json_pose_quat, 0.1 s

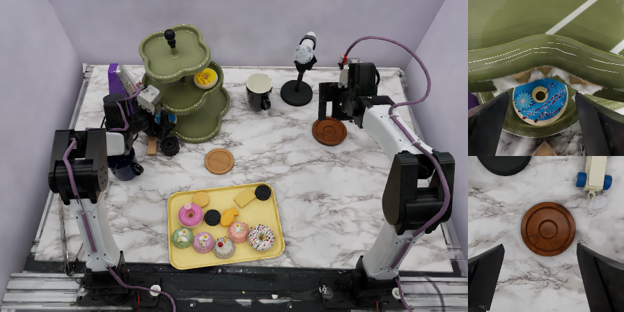R 477 -275 133, 71 4 -70, 6 -100 0, 86. L 514 244 45, 74 -56 -37, -60 -80 0, 79. Camera -165 16 955, 51 0 -86, 1 -100 0
{"right": {"position": [0.477, -0.275, 0.133], "rotation": [0.010, -0.923, -0.026, -0.385], "gripper": 0.086}, "left": {"position": [0.514, 0.244, 0.045], "rotation": [0.178, 0.783, -0.263, 0.535], "gripper": 0.079}}

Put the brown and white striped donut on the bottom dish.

{"right": {"position": [0.477, -0.275, 0.134], "rotation": [0.010, -0.923, -0.025, -0.385]}, "left": {"position": [0.504, 0.252, 0.058], "rotation": [0.176, 0.783, -0.265, 0.535], "gripper": 0.080}}
